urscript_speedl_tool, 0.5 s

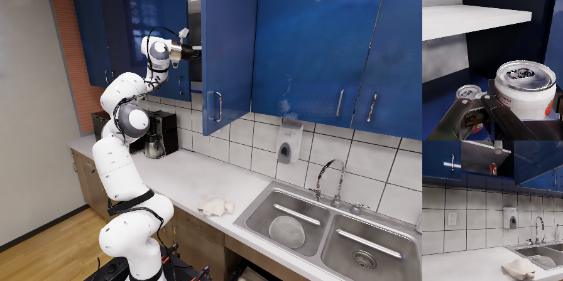R 12 15 1188, 96 15 24, 24 -1 -97, 58. Camera 856, 0 37 93, 100 0 0

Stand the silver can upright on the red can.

speedl(in_tool([0.016, -0.068, 0.109, 0.41, -0.01, -0.07]), a=5)
rq_move(201)
